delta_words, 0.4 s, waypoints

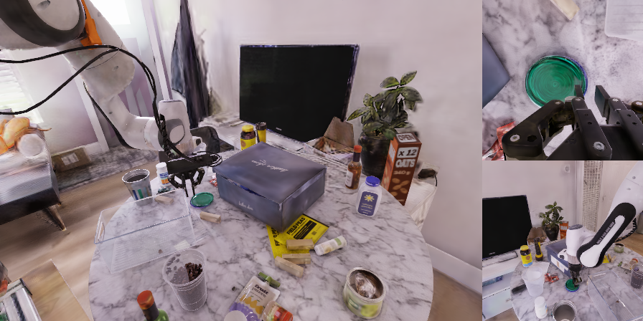R -229 516 730, 0 100 -1, -94 0 -34, 21. Camera 575, -3 47 88, 100 7 0

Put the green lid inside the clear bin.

R left 3 down 41 away 2 tipaway 0 open 1
